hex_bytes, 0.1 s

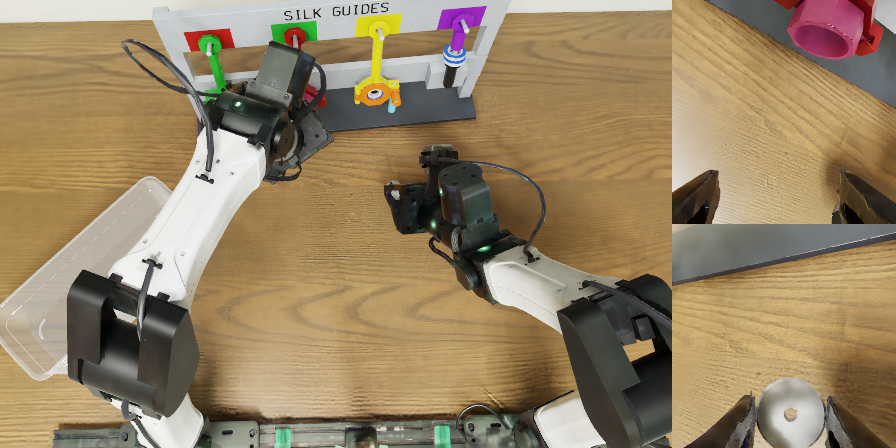R 103 833 337, -46 62 64, 88 43 22, 33. L -53 741 369, 15 92 37, 81 -33 49, 53. Camera 904, 0 95 32, 100 0 0

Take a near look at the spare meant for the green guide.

77D7847CB8FD8859BCFFF7A779583F7FA6416AC634
